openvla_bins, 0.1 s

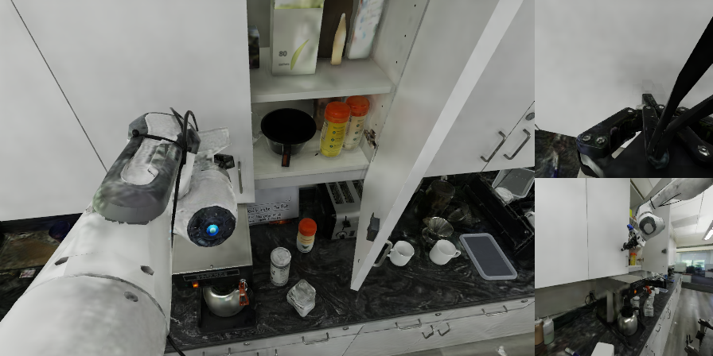R -154 -53 728, -21 -36 91, 97 -20 15, 0. Camera 1166, 0 -70 -72

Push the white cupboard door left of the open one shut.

128 127 130 128 127 127 1
